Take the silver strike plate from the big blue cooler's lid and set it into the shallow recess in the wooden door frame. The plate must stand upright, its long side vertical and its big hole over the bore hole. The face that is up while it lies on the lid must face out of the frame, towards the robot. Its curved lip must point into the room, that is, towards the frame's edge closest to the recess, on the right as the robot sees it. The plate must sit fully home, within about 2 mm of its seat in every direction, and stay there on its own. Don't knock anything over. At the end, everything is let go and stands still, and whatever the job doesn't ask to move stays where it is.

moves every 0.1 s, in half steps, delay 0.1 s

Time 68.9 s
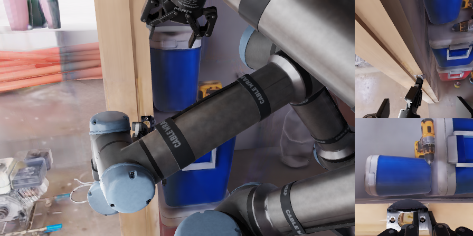C522 R478594452516502599501600498016 L496529427470578554595526515088

R502500499500500500512
R501500497500500500512
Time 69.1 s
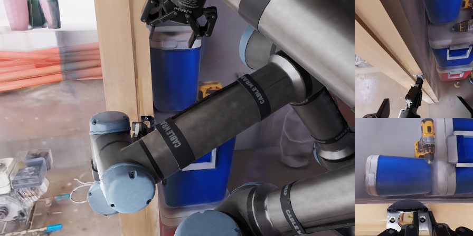C522 R478594452516502599501600498016 L496529427470578554595526515088

R501500497500500500512
R501500490500500500508
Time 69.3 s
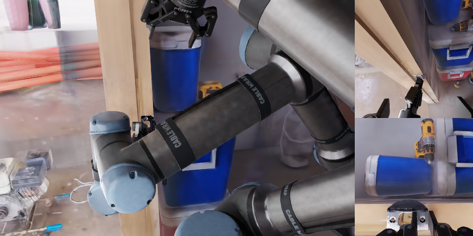C522 R478594452516502599501600498024 L496529427470578554595526515088

R504500484
R500500458500500500523
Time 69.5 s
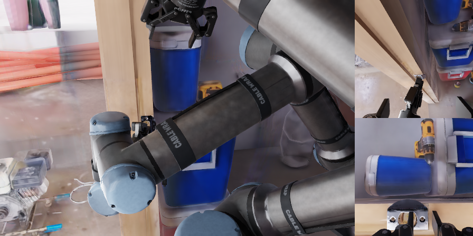C522 R478594452516502599501600498028 L496529427470578554595526515088

R496500435500500500523
R490500425500500500523
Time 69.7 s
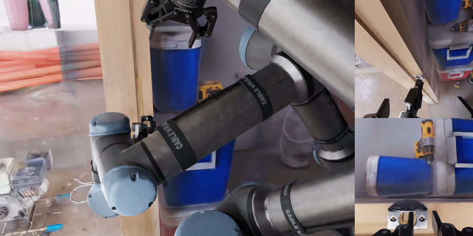C522 R478594450516502599501600498028 L496529427470578554595526515088

R484502423500500500523
R486502441500500500512
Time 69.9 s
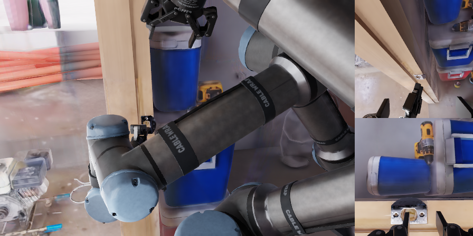C522 R478593445516502599501600498045 L496529427470578554595526515088

R489502462
R494502478
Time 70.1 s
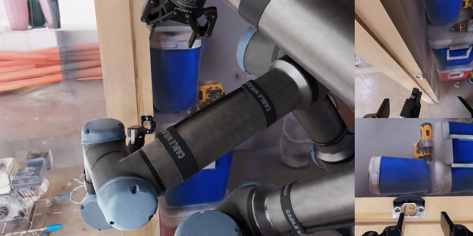C522 R477593441516502599501600498051 L496529427470578554595526515088

R496502489
R497504495
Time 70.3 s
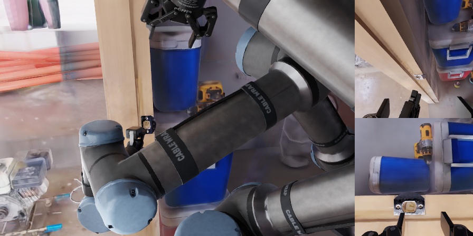C522 R476593440516502599501600498051 L496529427470578554595526515088

hold
hold
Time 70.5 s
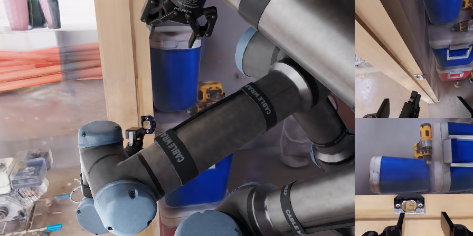C522 R476594439516502599501600498051 L496529427470578554595526515088

hold
hold
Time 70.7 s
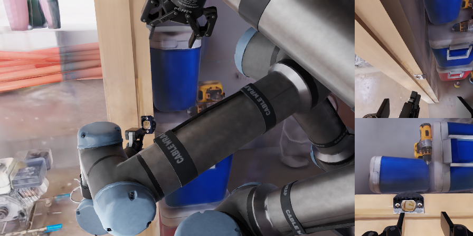C522 R476594439516502599501600498051 L496529427470578554595526515088

hold
hold
